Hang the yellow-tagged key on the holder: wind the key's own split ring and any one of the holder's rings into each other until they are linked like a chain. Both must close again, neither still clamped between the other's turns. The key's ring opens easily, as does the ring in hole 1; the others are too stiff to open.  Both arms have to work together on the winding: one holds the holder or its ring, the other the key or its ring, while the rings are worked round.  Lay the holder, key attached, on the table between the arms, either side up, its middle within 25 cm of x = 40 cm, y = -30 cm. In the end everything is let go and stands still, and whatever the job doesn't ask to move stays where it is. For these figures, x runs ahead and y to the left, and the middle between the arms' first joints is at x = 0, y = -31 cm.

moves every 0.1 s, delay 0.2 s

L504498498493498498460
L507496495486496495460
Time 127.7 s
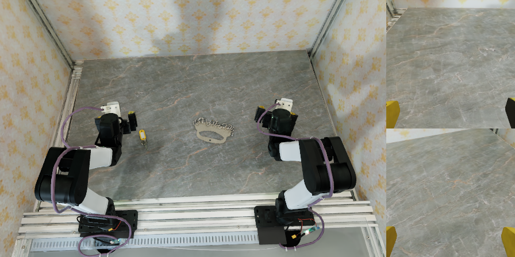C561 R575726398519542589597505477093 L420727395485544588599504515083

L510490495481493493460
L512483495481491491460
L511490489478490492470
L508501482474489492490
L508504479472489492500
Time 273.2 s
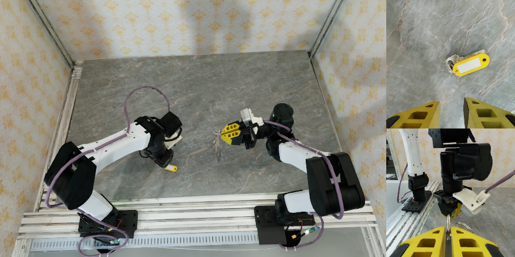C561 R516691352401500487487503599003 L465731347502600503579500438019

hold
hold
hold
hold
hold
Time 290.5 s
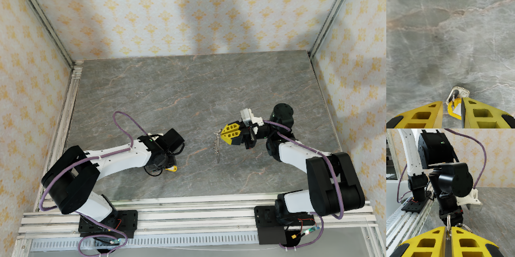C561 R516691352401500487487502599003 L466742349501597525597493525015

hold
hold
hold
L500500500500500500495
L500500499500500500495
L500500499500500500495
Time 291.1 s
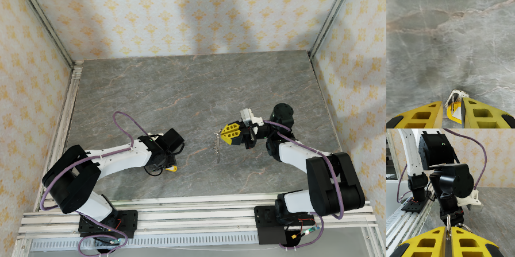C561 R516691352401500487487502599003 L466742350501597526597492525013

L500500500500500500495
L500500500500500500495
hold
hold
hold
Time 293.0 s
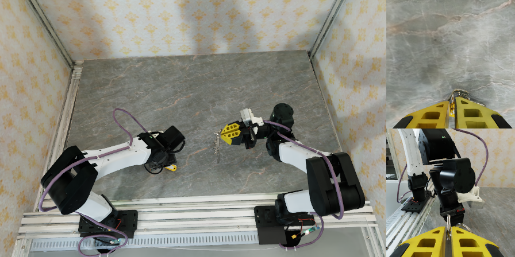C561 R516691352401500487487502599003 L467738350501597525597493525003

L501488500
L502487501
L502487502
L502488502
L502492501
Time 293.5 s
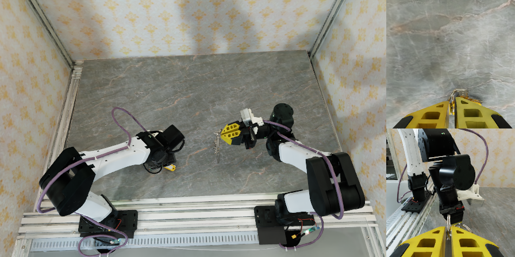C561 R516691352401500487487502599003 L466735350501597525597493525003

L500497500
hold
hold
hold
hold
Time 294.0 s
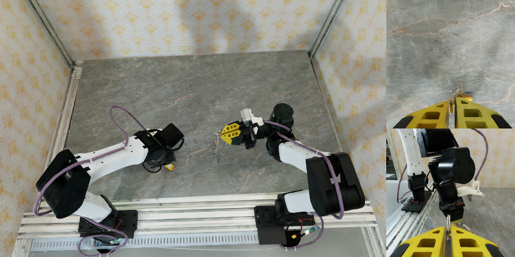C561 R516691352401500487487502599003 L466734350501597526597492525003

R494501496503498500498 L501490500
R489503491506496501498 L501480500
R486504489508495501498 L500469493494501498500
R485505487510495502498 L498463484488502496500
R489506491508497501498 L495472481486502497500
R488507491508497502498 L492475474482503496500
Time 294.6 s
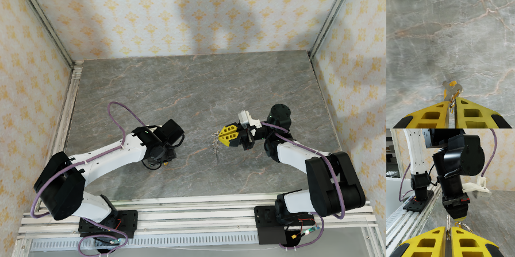C561 R513691349402500481481495598003 L468723349506597523596488525003

R486508491509496502498 L492476469478505495500
R483509489509495502498 L495472466475505493500
R483509489510495503498 L498470465474505491500
R483509489511496503498 L499474461473505489500
R483510489511496503498 L500478460473504488500
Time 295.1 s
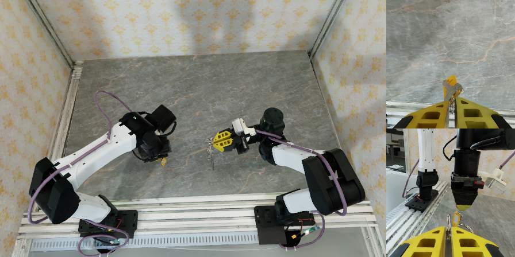C561 R508692344403499474475485596003 L467712343515599503596485525003

R483508488511496504498 L502482459473503487500
R483509489511496504498 L505483460473503486500
R483510489510496504498 L507485462474502484500
R483508488511496504498 L509487463475501483500
R483508488511496505498 L511491464476500482500
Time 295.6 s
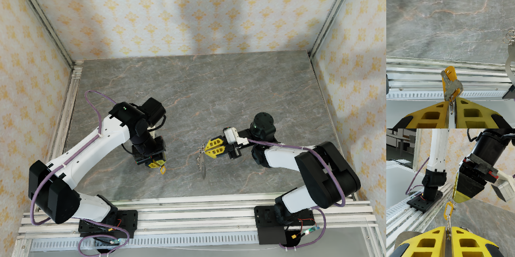C561 R502695339406499466468472590003 L468705332530592475593477529003

R483508489511497505498 L511495463476499481500
R482509489511497505498 L511501462475497481500
R482508489511497505498 L512503464476496480500
R482508489511496506498 L511501475482497484500
R482507490511496506498 L510498487490498488500
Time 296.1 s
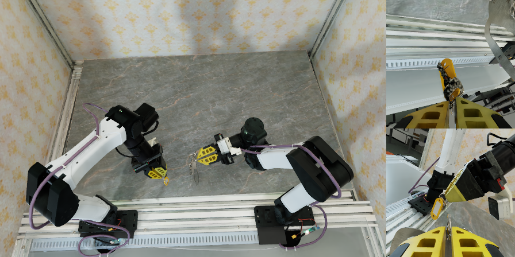C561 R495697332409498458462458583003 L471705319549574453586468539003

R481506491511496507498 L509496496495499491500
R481502491512497508498 L506498497496499494500
R485500496510498506498 L504500497496499496500
R486498497509499506498 L505500498497499496500
R485499498509499506498 L505500499497500497500
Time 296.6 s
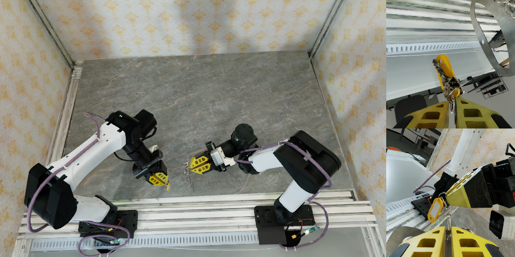C561 R491700326413498452459449576003 L473703318554568451583463541003

R485501496508498506498 L505499500
R487502499506499504498 L505499501
R491500502504500504498 L506499502
R493498503503501503498 L508498503
R494499504502501502498 L509498504
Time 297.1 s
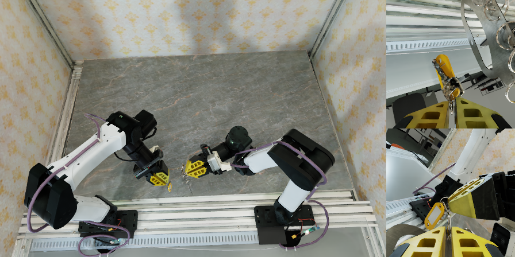C561 R488700324414497449459442571003 L474703318556566450582462542003

R494499503 L510497506
R494499503 L511496506
R495500503 L511497504
R497500502 L509498502
R498500501 L507500501497499502500
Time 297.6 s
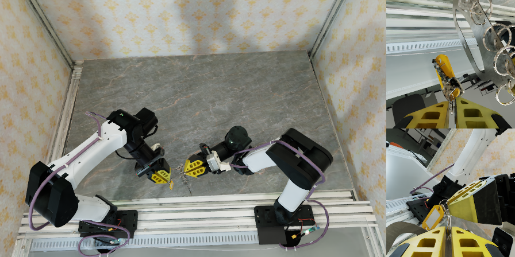C561 R487700325414497449461441570003 L475702319557566451582460542003

L506500501497499502500
L506500501
L505500501
L504500501
L502500501
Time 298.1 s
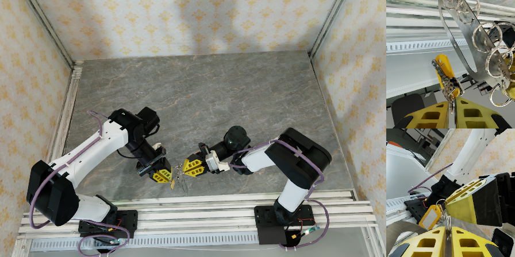C561 R486700325414497450461440570003 L477702320556566450582462543003

hold
hold
hold
hold
hold
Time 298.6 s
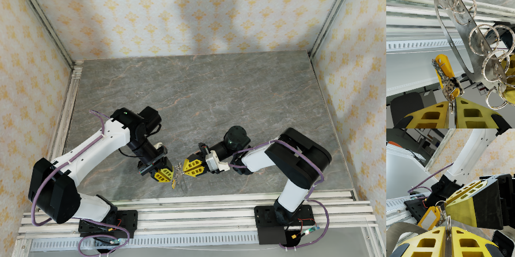C561 R486700325414497450461440570003 L477702320556566450582463543003

hold
hold
hold
hold
hold
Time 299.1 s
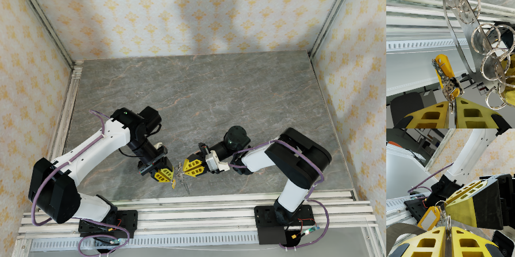C561 R486700325414497450461440570003 L477702320556566450582463543003

hold
hold
hold
hold
hold
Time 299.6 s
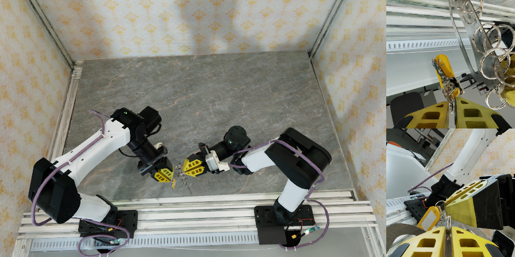C561 R486700325414497450461440570003 L477702320556566450582463543003

hold
hold
hold
hold
hold
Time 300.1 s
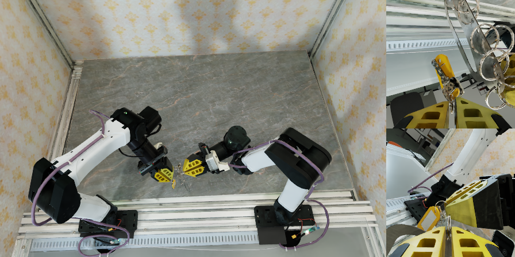C561 R486700325414497450461440570003 L477702320556566450582463543003

hold
hold
hold
hold
hold
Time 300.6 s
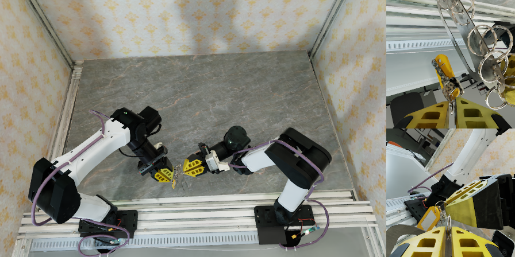C561 R486700325414497450461440570003 L477702320556566450582463543003

hold
hold
hold
hold
hold
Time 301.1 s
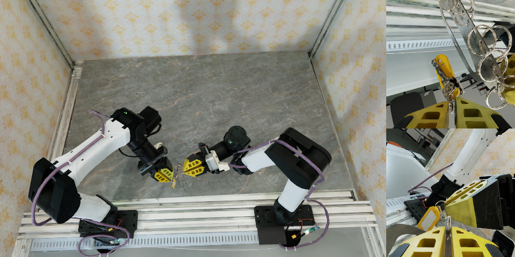C561 R486700325414497450461440570003 L477702320556566450582463543003

hold
hold
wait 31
R500501503506501503498 L498502504505501503500
R500501505511501505498 L495505509510502507500
R500501508513502506498 L495504512513502509500
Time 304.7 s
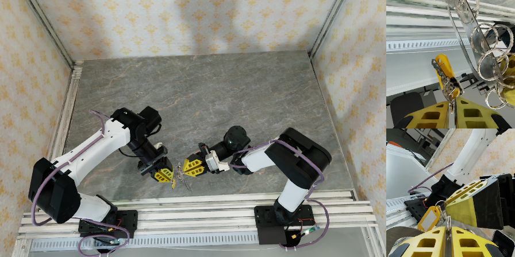C561 R486700325414497450461440570003 L477702320556566450582463543003

R500500509514502507498 L494504514514502510500
R500499509514502507498 L494504514514502510500
R501499511514502507498 L494504514514501510500
R501499511513502506498 L494504514514501510500
R501500511513502506498 L494504515515501510500
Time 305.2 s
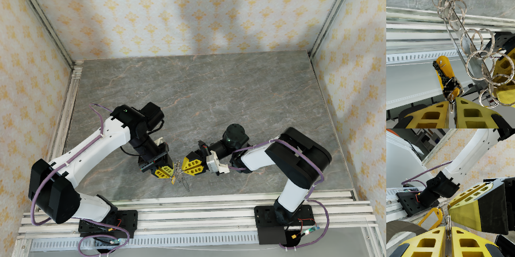C561 R485700328413498451469425558003 L477701324548577459587464534003

R501501510512502506498 L494503517515501510500
R501500510513502506498 L495502517516501509500
R501500511513502506498 L495502518516501509500
R501499511513502507498 L496502518516501510500
R501499511513502507498 L496501519516500509500
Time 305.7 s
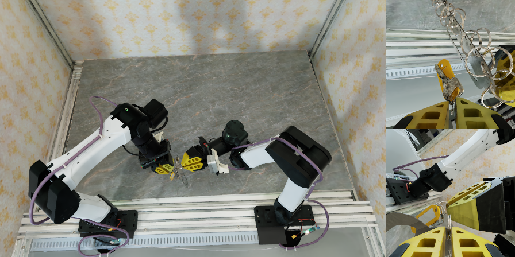C561 R485699331412498453477415547003 L476701327540586469591467526003

R501499510513502507498 L497501520516500509500
R502497507511501506498 L496503517513499508500
R502496507511501506498 L498502517513499507500
R502497508511501506498 L498501518513499507500
R502498507510501505498 L499500517512499506500
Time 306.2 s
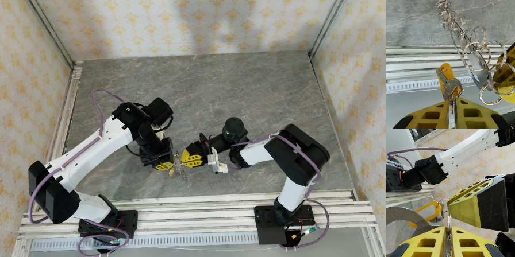C561 R484700334411498455483409538003 L475701330533592478594471520003

R502498507508501504498 L502499516512500505500
R502498507507501504498 L504499513511501504500
R502498507505501503498 L504499512510501503500
R502499506504501502498 L502500511508499502500
R502498503504500502498 L500500512507498502500
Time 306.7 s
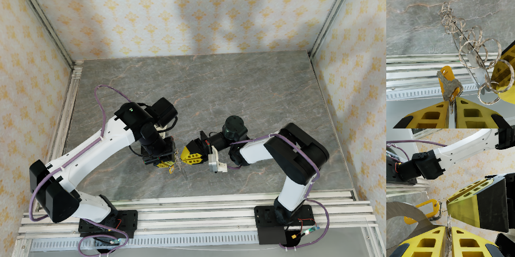C561 R484700336410498456487406531003 L476700332528595485595474515003

R502497502503500502498 L500501511506498501500
R502498502 L501501511506498501500
R502498502 L501501510506498501500
R502498502 L502500509506499500500
R502498501 L502500508504499500500
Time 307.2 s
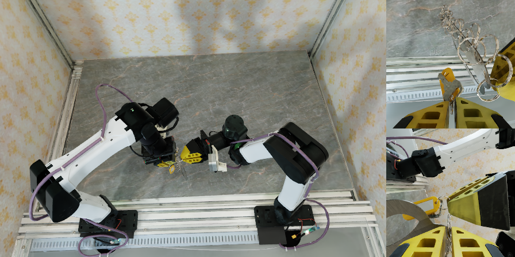C561 R484700337410498457488405529003 L476700332526596487596476515003

L502499505503500499500
L502499503
L502499502
hold
hold
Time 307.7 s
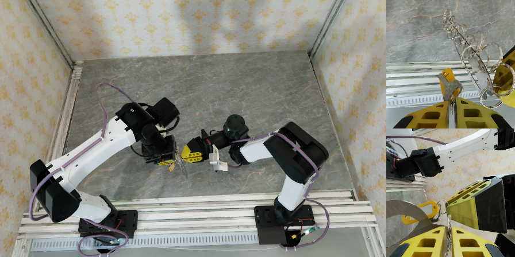C561 R485699337410498456489404527003 L476700334526596490596475515003

hold
hold
hold
hold
hold
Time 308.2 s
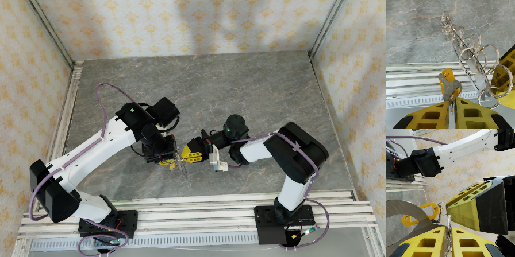C561 R485699337410498456489404527003 L476700334527596490596475515003

hold
hold
hold
hold
hold
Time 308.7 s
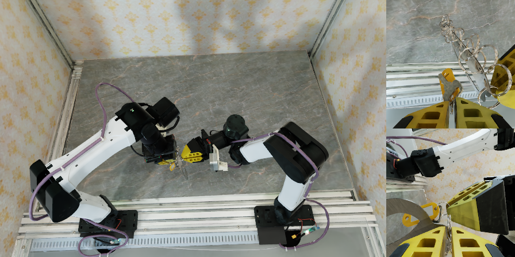C561 R485699337410498456489405528003 L476700334527596490596475515003

hold
hold
hold
hold
hold
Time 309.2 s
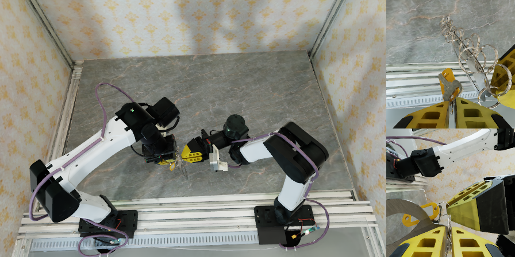C561 R485699337410498456489405528003 L476700334527596490596475515003

hold
hold
hold
hold
hold
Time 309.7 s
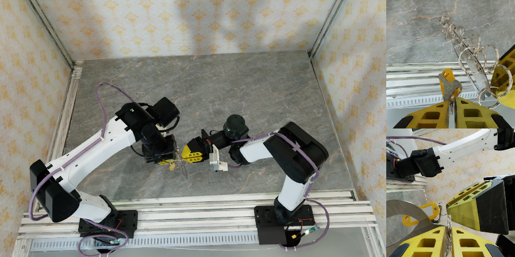C561 R485699337410498456489405528003 L476700334527596490596475515003

hold
hold
hold
hold
hold
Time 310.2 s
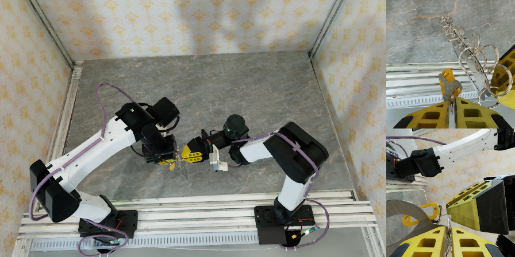C561 R485699337410498456489405528003 L476700334527596490596475515003

hold
hold
hold
hold
hold
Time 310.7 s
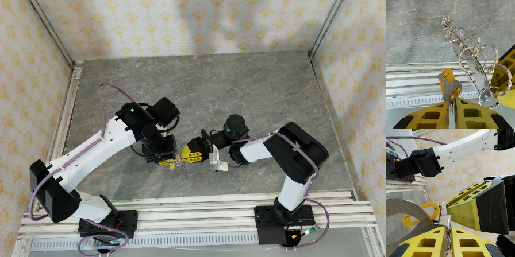C561 R485699337410498456489405528003 L476700334527596490596475515003

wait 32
L501500500
L502499501
L504499501
L504499502
L504499501
L505499500
L505499500
L506499499
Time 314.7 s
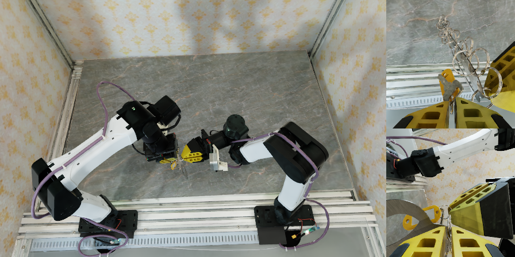C561 R485699337410498456489405528003 L478699335527596491596474515003

L506499499
L506499499
L504499498
L502500498
L501500498
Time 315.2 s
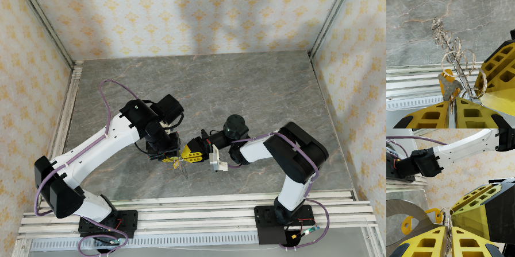C561 R485699337410498456489405528003 L480699336528596491596474513003

L501500498
L501500498
hold
hold
hold
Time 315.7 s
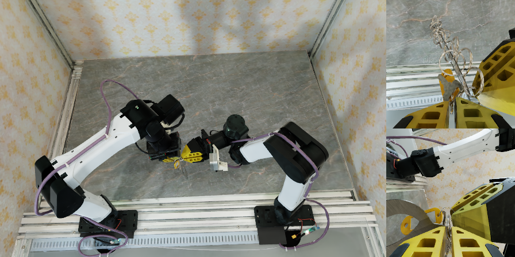C561 R485699337410498456489405528003 L480698336528596491596474514003

hold
L501500500
hold
L502500500
L502499500
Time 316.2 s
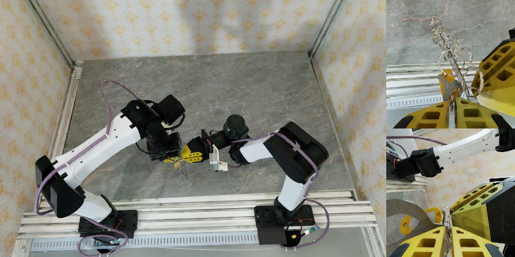C561 R485699337410498456489405528003 L480698336527596491595474515003

hold
hold
hold
hold
hold
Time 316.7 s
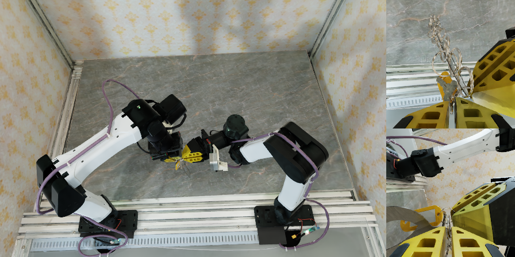C561 R485699337410498456489405528003 L481698336528596491595474514003

hold
hold
hold
hold
hold
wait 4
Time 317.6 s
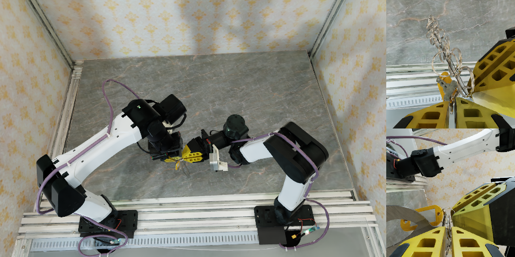C561 R485699337410498456489405528003 L481698336528596491595474514003

hold
hold
hold
hold
hold
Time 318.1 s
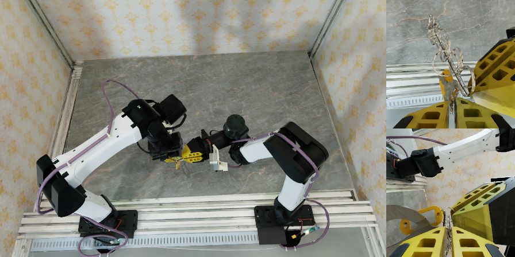C561 R485699337410498456489405528003 L481698335527596490596474514003

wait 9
L501500500
L502501499
L502501499
L502500500
L502500501
L502499501
L502499501
L502499501
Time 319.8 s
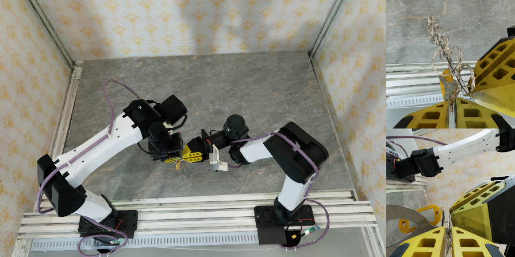C561 R485699337410498456489405528003 L481698335526596491596475514003

L502500501
L502500501
L502500501
L502500501
L502500501
L502500501
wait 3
L501499500
L501498500
L500497500
L500496500
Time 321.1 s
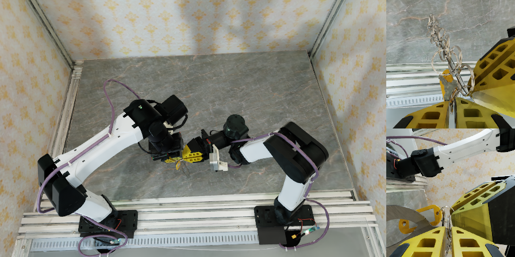C561 R485699337410498456489405528003 L481698335526596490596475515003

L499496500
L498495500
L498494500
L498494500
L498493501
